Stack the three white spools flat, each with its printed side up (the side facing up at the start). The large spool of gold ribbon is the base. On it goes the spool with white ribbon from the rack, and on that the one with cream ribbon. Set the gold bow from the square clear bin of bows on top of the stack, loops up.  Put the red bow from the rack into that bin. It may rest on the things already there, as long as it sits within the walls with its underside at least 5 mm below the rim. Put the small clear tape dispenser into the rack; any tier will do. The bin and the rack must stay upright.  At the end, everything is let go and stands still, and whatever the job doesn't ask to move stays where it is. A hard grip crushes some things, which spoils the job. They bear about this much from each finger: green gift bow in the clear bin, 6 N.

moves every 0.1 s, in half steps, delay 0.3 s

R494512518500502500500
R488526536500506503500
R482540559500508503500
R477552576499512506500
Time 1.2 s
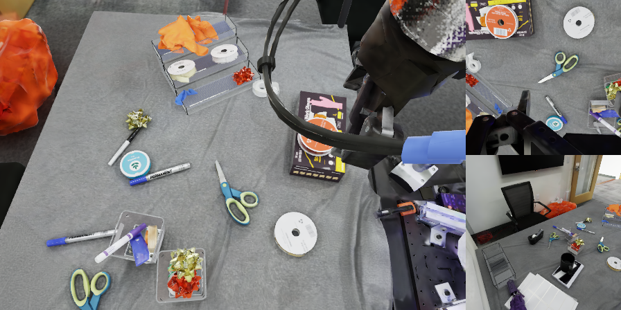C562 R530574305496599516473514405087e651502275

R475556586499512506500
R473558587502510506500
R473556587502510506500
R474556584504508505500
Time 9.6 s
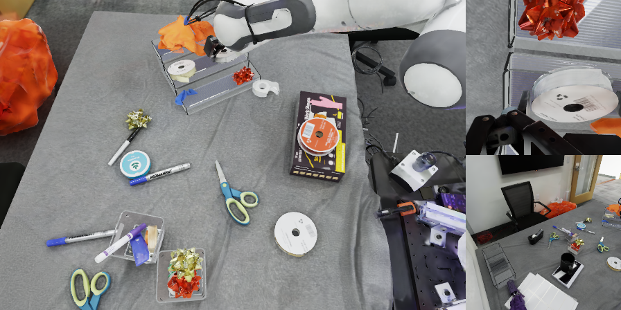C562 R490669430481597518420496441087e574565333

hold
hold
hold
hold
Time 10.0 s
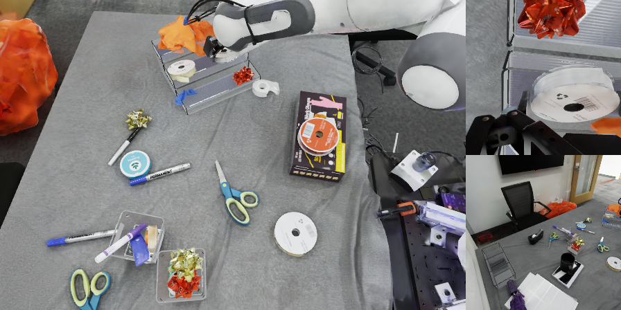C562 R489669430481597518420495441087e574566333

hold
R500500500502498499460
R500500500502498499460
R501500502502498499460
R501500502502498499460
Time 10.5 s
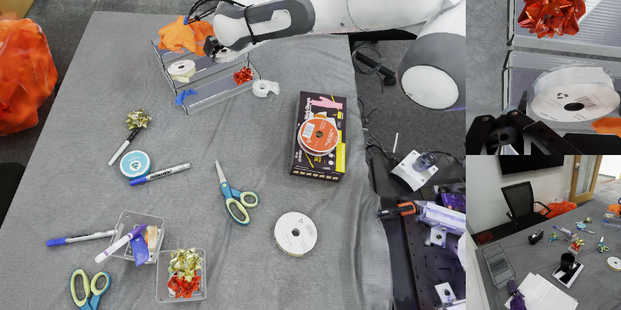C562 R489669430481597518420495441086e574566333

R501500502502498499460
R501500502500500500460
hold
hold
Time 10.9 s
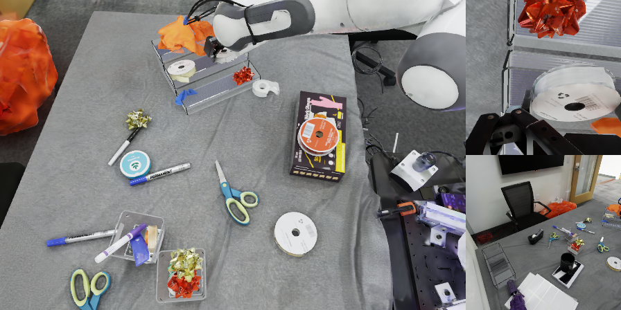C562 R489669430481597518420496440082e574566333

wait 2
R505484491
R509466482
R516454469
R523442452502502499490
R532442429504504499490
R538446408504508499490
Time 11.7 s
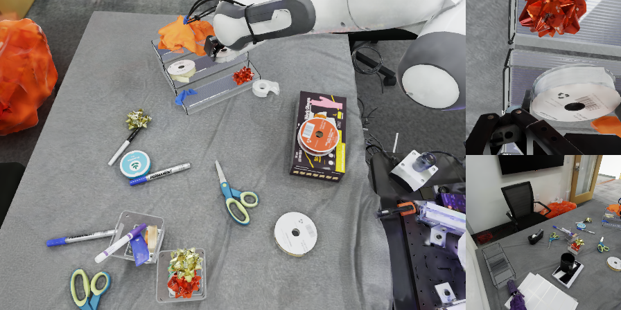C562 R489667430481596518420495440082e575564332

R547454394507512499490
R557456387507514499490
R566460385509514498490
R572460386507514499490
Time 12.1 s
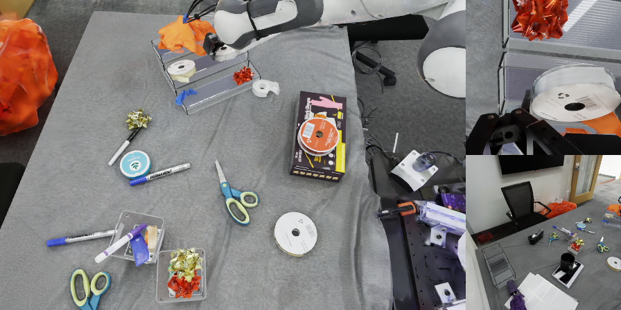C562 R489661422480596520419495441082e575553328

R573464388507516499490
R574466389508516501490
R573472390508516501490
R573476390508516501490
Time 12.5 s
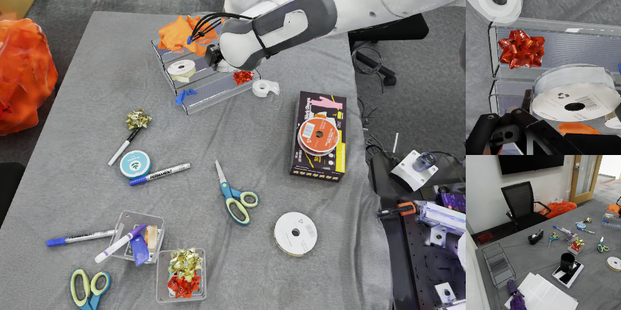C562 R493658408481595523416497445082e575541318

R571478392510516502490
R568480394508516504490
R567480395508516504490
R567480395508516504490
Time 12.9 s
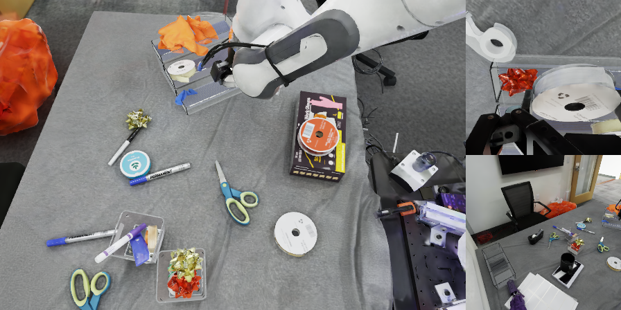C562 R498657394483594528413499450082e576532308

R566478398509516505490
R564478398508514506490
R562478399508514506490
R563478401508514506490
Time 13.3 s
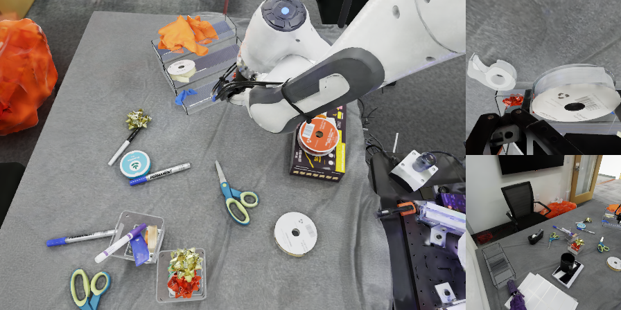C562 R503657380485593533411501455082e576526297

R562480402508516506490
R560482401506516508490
R559486402506514508490
R557488403506514508490
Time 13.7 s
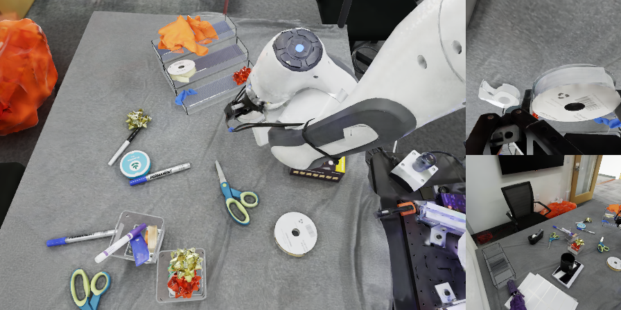C562 R508656366486592537408502460082e577523284

R557490406505516509490
R555494410505516509490
R553498414506516511490
R553502417508516509490
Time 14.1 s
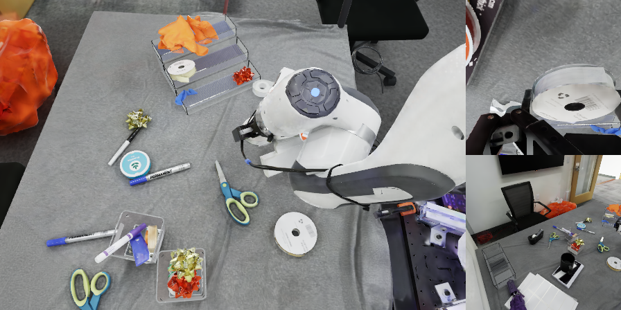C562 R513657351488590541407503465082e579521270

R551506421509516508490
R548508424510516510490
R547510428510518510490
R546510430510518510490
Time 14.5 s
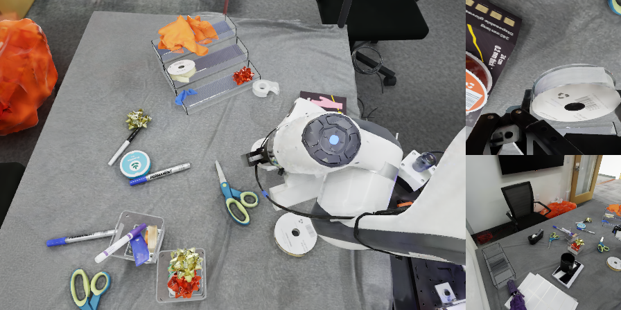C562 R519659335489590543405503470082e583521257

R546510433512516508490
R546508433512516508490
R546510433512518508490
R546508436509518508490
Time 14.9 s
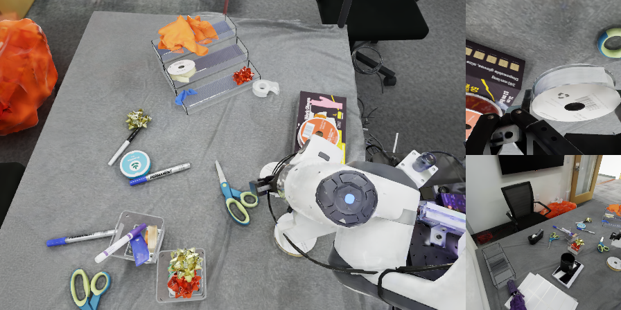C562 R523663322490588546403502475082e587525243

R536500459508514506490
R533498468508514506490
R531498474505514506490
R529498476505514506490
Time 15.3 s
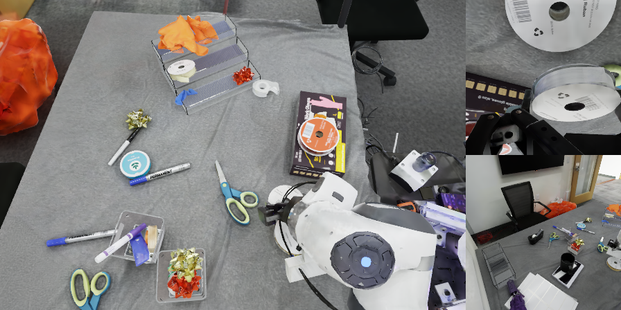C562 R527666309491586551402502479082e593529231

R526496475502512506490
R523494486502510506490
R519494489502510506490
R521494493501510504490
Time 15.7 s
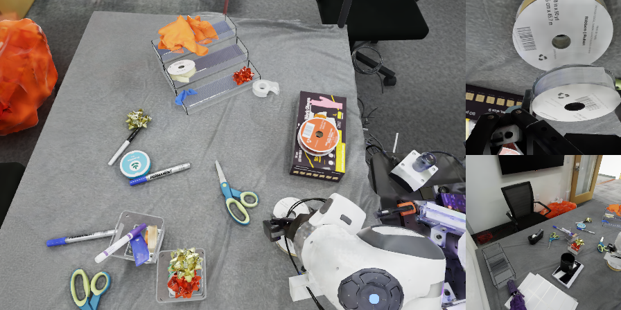C562 R530668304492584553402502483082e597532224

R521494491499510506490
R519494489499510506490
R518494487499508506490
R520496486499508506490
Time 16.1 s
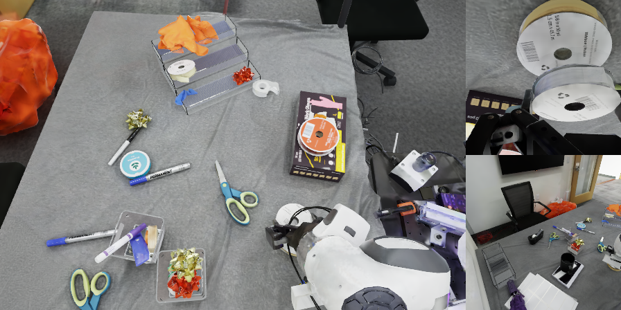C562 R531669301493583555401502484082e600534221

R518494490499508506490
R516494497499508506490
R514492501499508506490
R514492504499508506490
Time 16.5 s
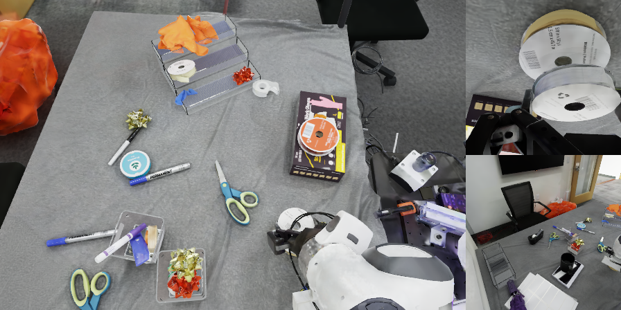C562 R532669299493583555401501485082e602534220

R514492504498508504490
R513490503498506504490
R511490504
R508490504
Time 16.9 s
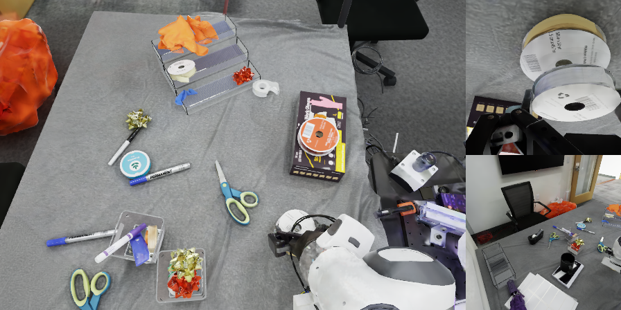C562 R532669298493583555401501486082e603535219

R505492503
R501494502
hold
hold
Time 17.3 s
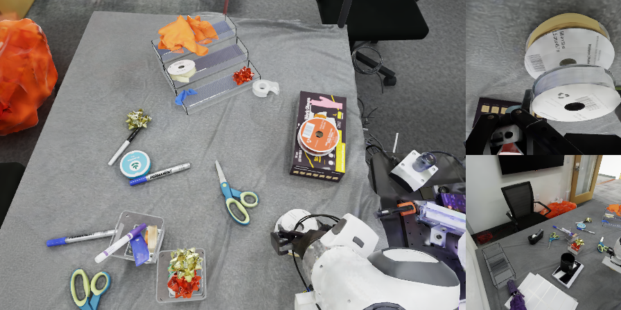C562 R534669299493583555401499488082e604535218

hold
hold
R499500496
hold
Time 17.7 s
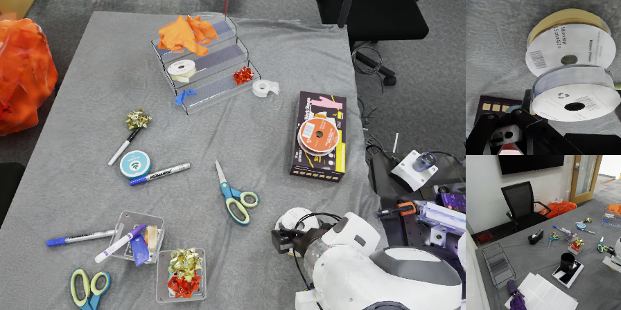C562 R534668299493583555401499488082e604535218

hold
hold
hold
hold
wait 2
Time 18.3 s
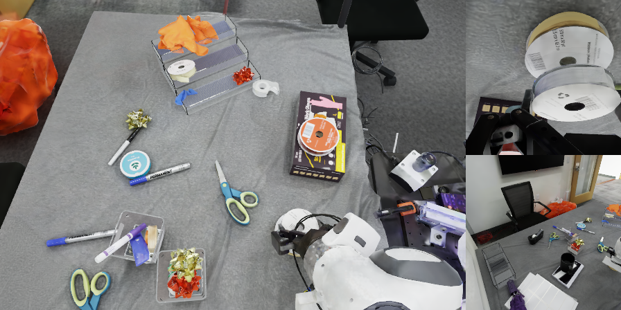C562 R534668298493583555401499488082e604534219

R500510503
R500520500
R500530500503500500490
R500536500
R496536501
R491536505
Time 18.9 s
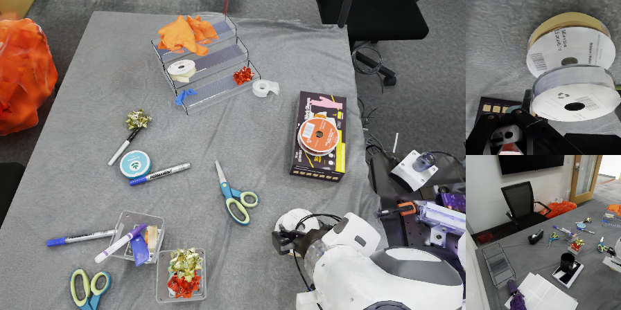C562 R534669298493583555401500488082e604534219

R488534507504502505490
R488534507504504505490
R488530507504504505490
R488528507504504505490
